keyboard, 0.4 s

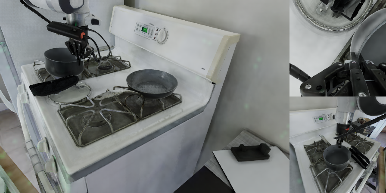R -271 326 757, -10 99 6, -93 -12 34, 5. Camera 420, 3 55 84, 100 -6 0

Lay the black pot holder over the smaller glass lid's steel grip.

> r1 x5
